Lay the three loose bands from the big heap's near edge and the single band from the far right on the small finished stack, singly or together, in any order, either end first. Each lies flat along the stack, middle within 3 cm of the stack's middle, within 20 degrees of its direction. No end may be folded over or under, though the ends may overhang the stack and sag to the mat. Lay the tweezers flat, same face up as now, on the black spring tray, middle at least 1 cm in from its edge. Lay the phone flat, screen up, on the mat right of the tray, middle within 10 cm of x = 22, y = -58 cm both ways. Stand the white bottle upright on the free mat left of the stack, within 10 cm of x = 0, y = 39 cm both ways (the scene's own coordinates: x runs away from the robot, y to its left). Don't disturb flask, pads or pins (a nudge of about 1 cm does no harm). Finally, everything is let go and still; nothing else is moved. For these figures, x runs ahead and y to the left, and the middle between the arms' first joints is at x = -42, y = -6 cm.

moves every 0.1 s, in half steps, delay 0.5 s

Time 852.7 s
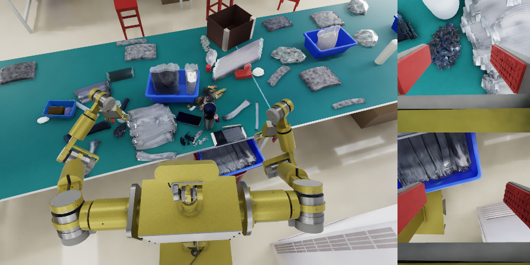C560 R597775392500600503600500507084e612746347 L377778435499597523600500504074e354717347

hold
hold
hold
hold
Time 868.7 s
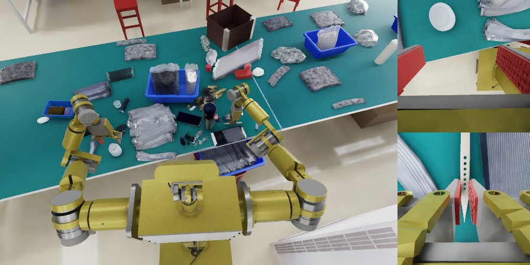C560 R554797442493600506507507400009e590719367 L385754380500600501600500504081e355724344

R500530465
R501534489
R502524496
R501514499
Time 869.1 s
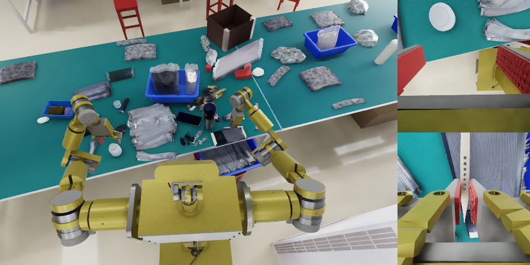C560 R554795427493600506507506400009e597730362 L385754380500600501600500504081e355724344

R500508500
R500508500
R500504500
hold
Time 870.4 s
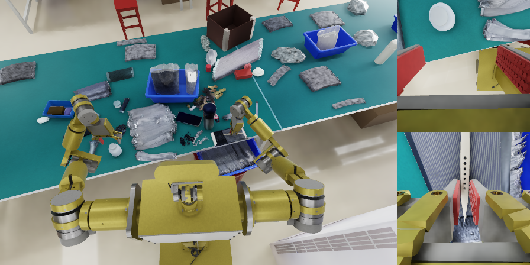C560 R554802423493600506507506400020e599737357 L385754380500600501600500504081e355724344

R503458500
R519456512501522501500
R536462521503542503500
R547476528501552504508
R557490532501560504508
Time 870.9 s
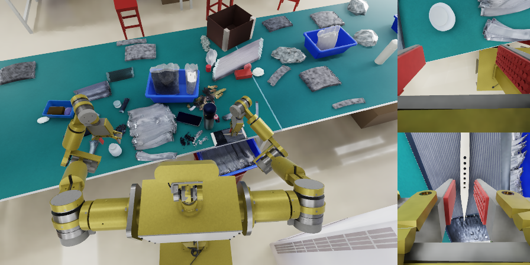C560 R555801422493600505507506400022e599737357 L385754380500600501600500504081e355724344

R559492532501562504510
R558494531501560504505
R560494530501560504507
R558492531503562506505
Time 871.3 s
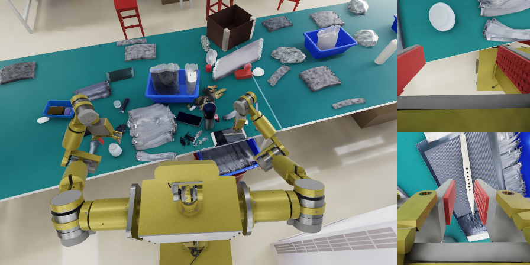C560 R561793426493599508480507402024e600735358 L385754380500600501600500504081e355724344

R558494531503562506508e490498501
R558494531501562504506e487492504
R558492531501562504508
R559492532501560504505
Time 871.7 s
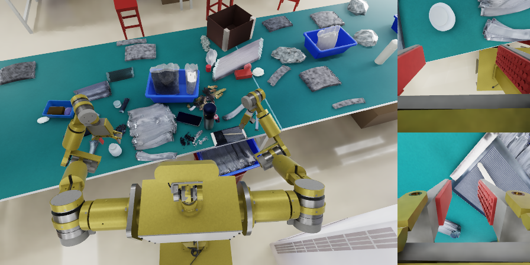C560 R575792433495599512436506423033e602735358 L385754380500600501600500504081e355724344

R558492531501560504507
R558492531503562506506
R546494526501548504506
R533494518500534503500
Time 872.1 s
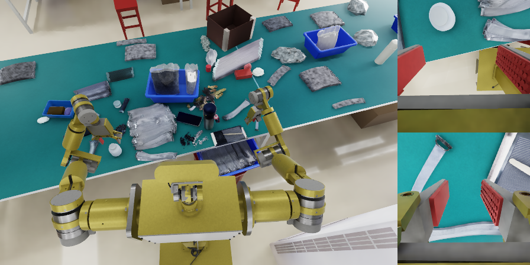C560 R588790440499599516407505463041e601734358 L385754380500600501600500504081e355724344

R517496509501518501500
hold
hold
hold
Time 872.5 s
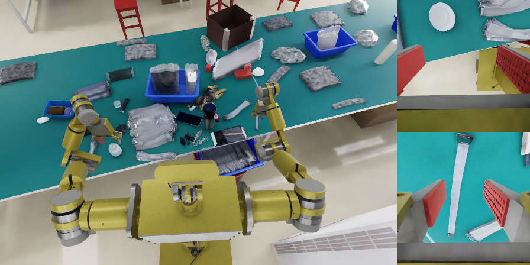C560 R600789446502599516400501506047e601730361 L385754380500600501600500504081e355724344

hold
R503508519513500499495
R507516537527500497495
R512528551543500493482
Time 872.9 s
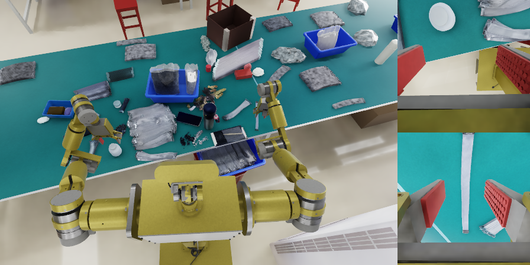C560 R602788447503598517401501514048e601729361 L385754380500600501600500504081e355724344

R514536566556500493486
R510542550544500495484
R508544533534500496495
R505542517517500498500
R503538503
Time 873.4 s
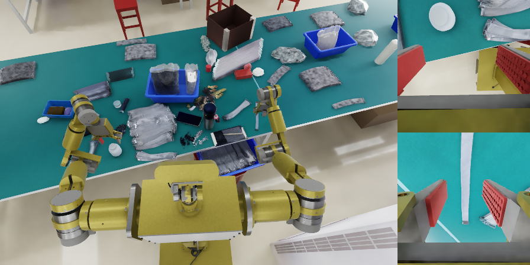C560 R603790456506593538401500514037e602738354 L385754380500600501600500504081e355724344

R501522501
R500512500
R500508500
R499508499
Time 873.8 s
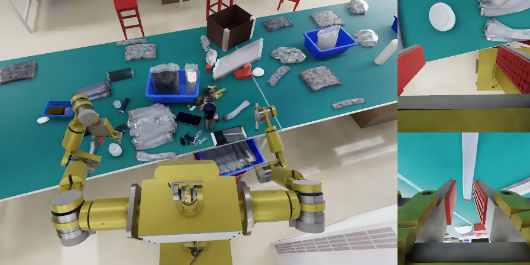C560 R606800465509579560401501514021e603753341 L385754380500600501600500504081e355724344

R499504499
hold
hold
hold
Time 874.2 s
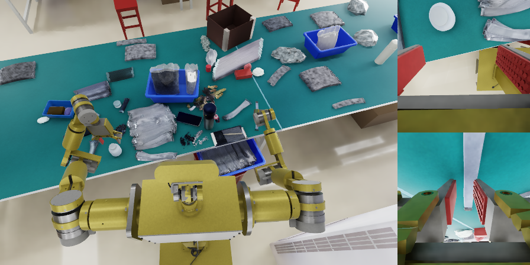C560 R606802466508579561401500514021e603754340 L385754380500600501600500504081e355724344

R500504500
R500506500
hold
hold
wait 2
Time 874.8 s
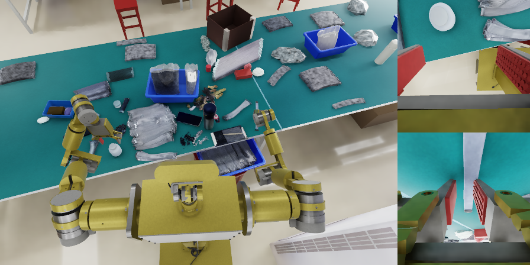C560 R606802466509579561401500514021e603754339 L385754380500600501600500504081e355724344

R501502499500500500495
R500500500500500500495
R500500500500500500492
R500502500499498499493
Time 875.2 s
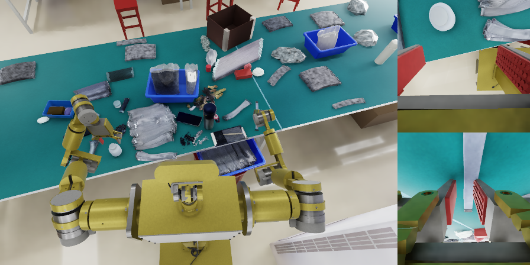C560 R606802466509579561401500514021e603754339 L385754380500600501600500504081e355724344

R500502500499498499493
R501500499500500500495
R501502499500500500495
R501502499500500500495
R500500500500500500495
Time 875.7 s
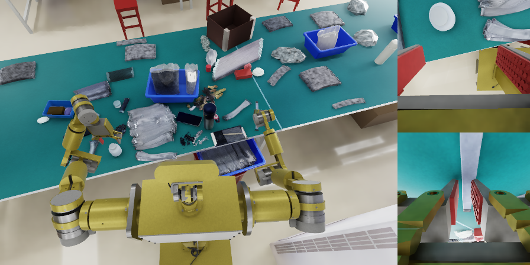C560 R605802466508579561401499513011e603754339 L385754380500600501600500504081e355724344

R500500500500500500506
hold
hold
hold
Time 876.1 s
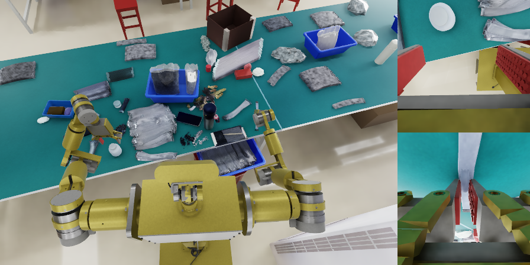C560 R605802466508579561401500513009e603754339 L385754380500600501600500504081e355724344

R499488496
R499474493
R499448487
R498422483
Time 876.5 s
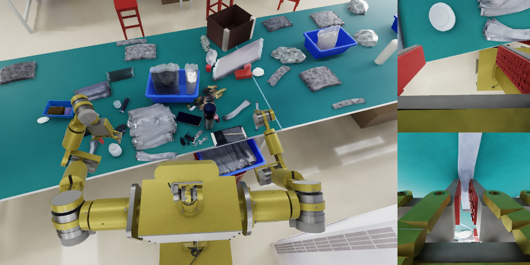C560 R605802466508579561401500513009e603754339 L385754380500600501600500504081e355724344

R497408476
R494402467
R493402460
R492406456e477488516
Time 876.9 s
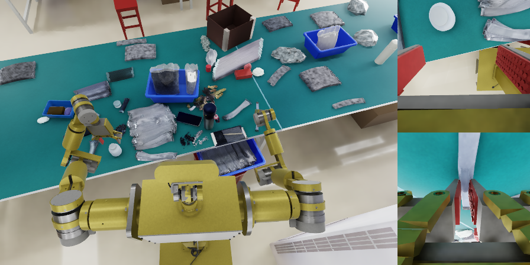C560 R606798463509580560401501514009e603754340 L385754380500600501600500504081e355724344

R492418456e474488516
R490428460
R494452473
R495470486
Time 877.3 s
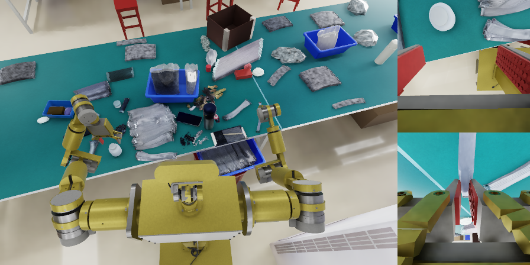C560 R606777456509580560401501514009e602752342 L385754380500600501600500504081e355724344

R497486494
R500494500
hold
hold
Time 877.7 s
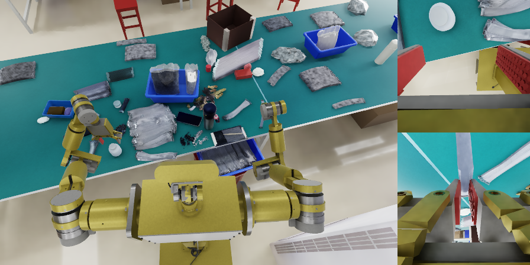C560 R604762448508579560401500514009e599750345 L385754380500600501600500504081e355724344

hold
hold
hold
hold
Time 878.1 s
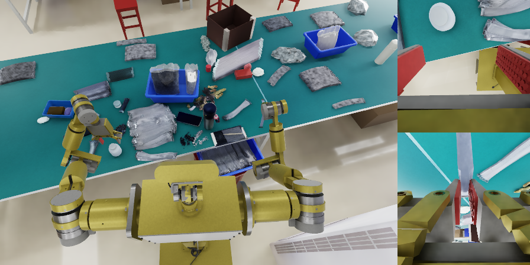C560 R603761447509579560401500514009e599749346 L385754380500600501600500504081e355724344

hold
hold
hold
hold
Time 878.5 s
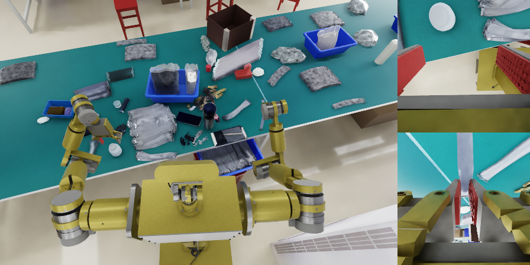C560 R603761447509579560401500514009e599749346 L385754380500600501600500504081e355724344

hold
hold
hold
hold
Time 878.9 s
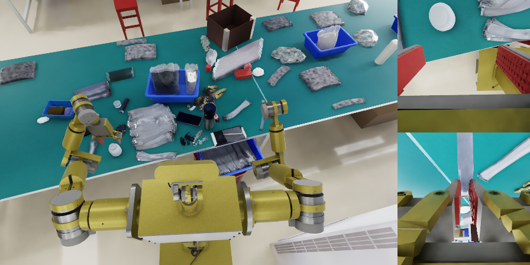C560 R603761447509579560401500514009e599749346 L385754380500600501600500504081e355724344

hold
hold
hold
hold
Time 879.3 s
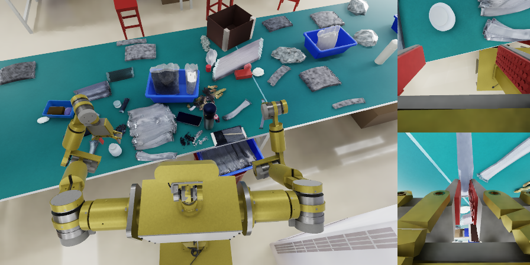C560 R603761447509579560401500514009e599749346 L385754380500600501600500504081e355724344

hold
hold
hold
hold
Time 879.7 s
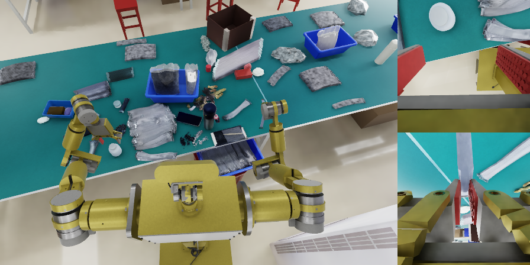C560 R603761447509579560401500514009e599749346 L385754380500600501600500504081e355724344

hold
hold
hold
hold
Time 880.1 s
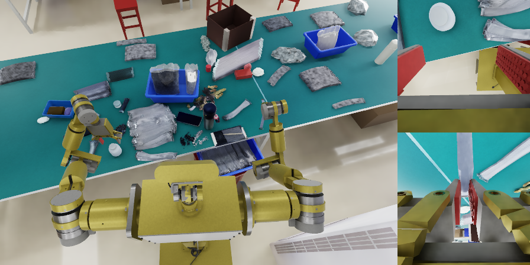C560 R603761447509579560401500514009e599749346 L385754380500600501600500504081e355724344

hold
hold
hold
hold
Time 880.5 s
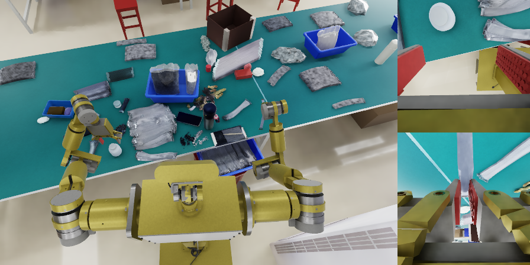C560 R603761447509579560401500514009e599749346 L385754380500600501600500504081e355724344

hold
hold
hold
hold
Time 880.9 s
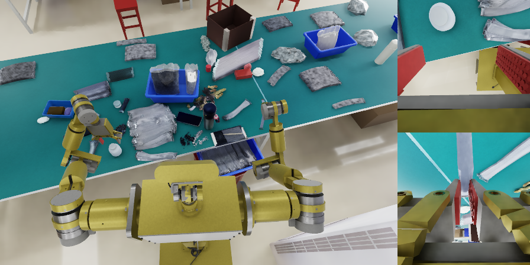C560 R603761447509579560401500514009e599749346 L385754380500600501600500504081e355724344

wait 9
R493500493500494500500
R489500488500486500500
R480496478499474499500
R470496465499462499500
R461496454500450500500
R454496447497442500500e512504492
R454494444497440500500e507496502
R447492445499438501500
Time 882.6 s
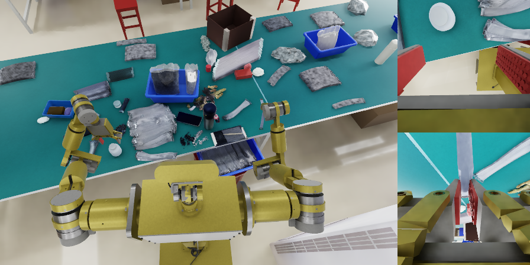C560 R600760444502579561400501502009e601750345 L385754380500600501600500504081e355724344

R451492447500438500500
R446492447500436500500
R440494449499440499500e499480520
R436494453499444499500e488478525
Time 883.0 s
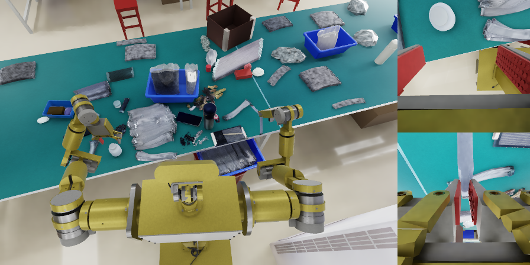C560 R590760433476581554409500459009e606750343 L385754380500600501600500504081e355724344

R423494457499450501500
R413496461499456501500
R400498464500462503500
R390500468500468503500
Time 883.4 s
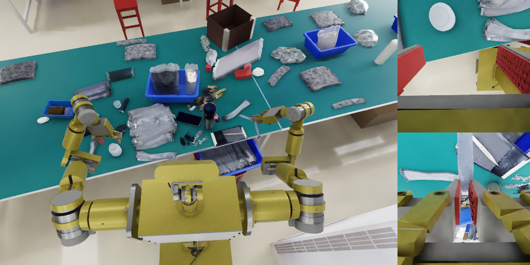C560 R578758421455581536439501421009e608747345 L385754380500600501600500504081e355724344

R380502472500472503500e433496510
R377500475501474501500e433494510
R377500475500476503500
R378502473500478503500
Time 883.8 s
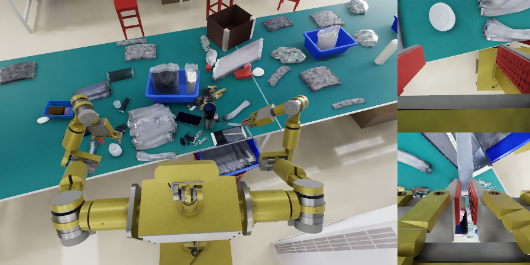C560 R559758412444581518469499405009e603744349 L385754380500600501600500504081e355724344

R378502468501484504500
R380502463501490504500e468504494
R382504459498496504500e476508492
R386506458500500503500
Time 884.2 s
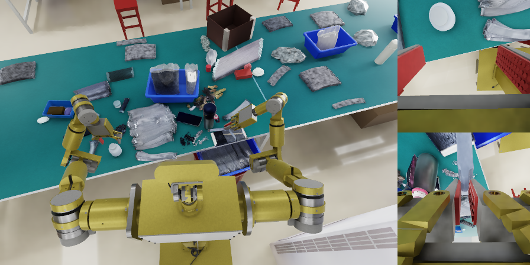C560 R533758406440580506489499401009e591744351 L385754380500600501600500504081e355724344

R383506455501504504500
R382506454500504506500e467512482
R383506458500502508500e479506489
R384510462501502507500
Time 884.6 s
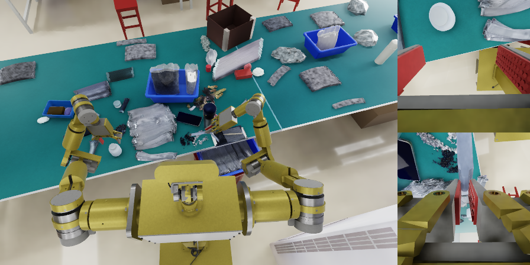C560 R506759400438578501497499400009e581744350 L385754380500600501600500504081e355724344

R387510468500502508500
R392508477500500508500e475494496
R412508483500500508500e492488510
R432506491501500507500
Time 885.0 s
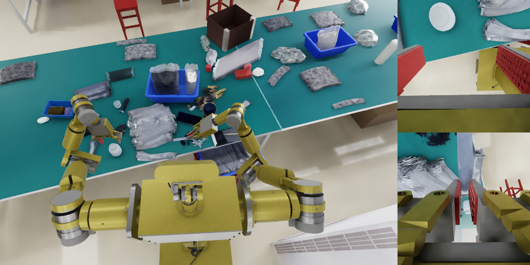C560 R481759391434575504494500400009e573746346 L385754380500600501600500504081e355724344

R458508495
R475502496e513488520
R487500498e522490521
hold
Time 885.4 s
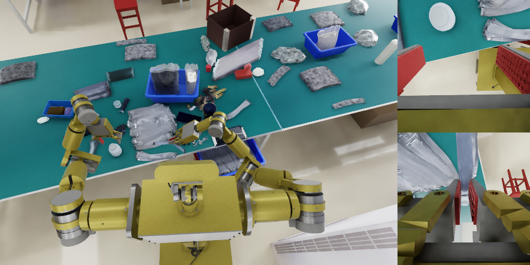C560 R458761386429570505492500400009e567746344 L385754380500600501600500504081e355724344

hold
hold
hold
hold
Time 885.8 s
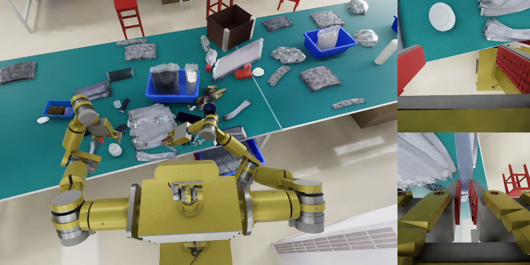C560 R451762385428569505492499400009e566744346 L385754380500600501600500504081e355724344

R493510498501500501500
R486522499
R480524496e519494515
R478520496e520486522
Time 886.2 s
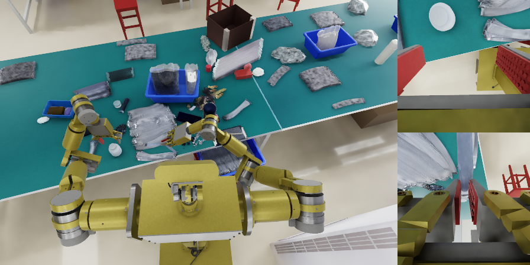C560 R451762385428569505492499400009e567744347 L385754380500600501600500504081e355724344

R473522500501500501500
R465526497
R458536498
R455544501500500503500e487494501
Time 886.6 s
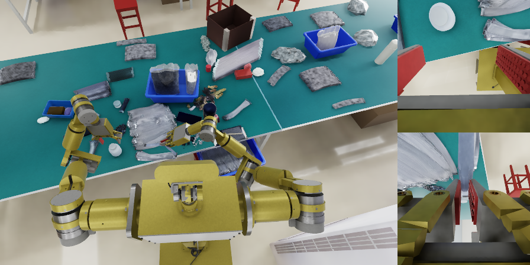C560 R447765385427568505492500400009e567744346 L385754380500600501600500504081e355724344

R459550500e494500497
R465560500500500503500
R470562500500500506500
R473562497
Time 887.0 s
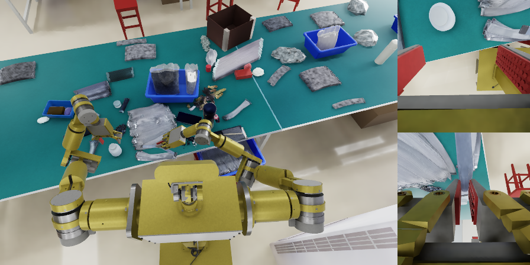C560 R441771386427568506492500400009e567743347 L385754380500600501600500504081e355724344

R482558498498500504500
R490552498
R497544500
R500530500
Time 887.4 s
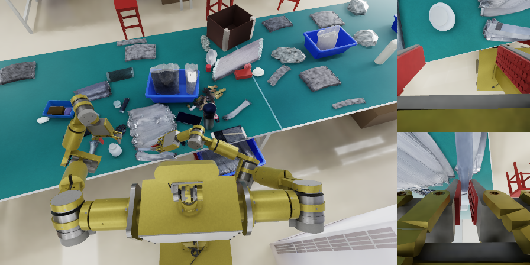C560 R432783386425565506492501400009e564744345 L385754380500600501600500504081e355724344

R500520500
R500512500
R500504500
hold
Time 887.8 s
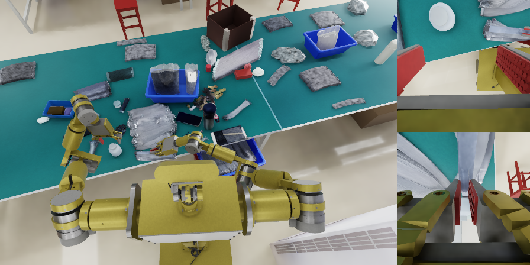C560 R430795386424564506492500400009e563746342 L385754380500600501600500504081e355724344

hold
hold
hold
hold
